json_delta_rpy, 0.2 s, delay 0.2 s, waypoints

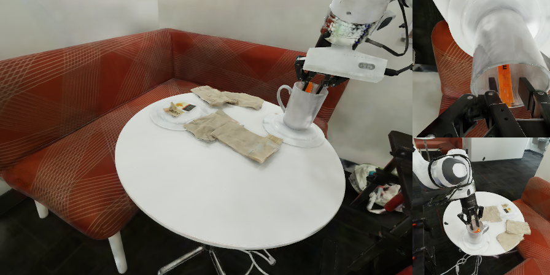R 460 -130 138, 8 -46 -88, 99 17 -1, 33. Camera 461 480 341, 36 -71 -60, -86 -51 8

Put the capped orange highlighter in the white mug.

{"arm": {"position": {"x": -2.6, "y": 4.0, "z": 11.6}, "rotation": {"roll": 0.1, "pitch": -0.1, "yaw": 0.1}, "grip": 0.36}}
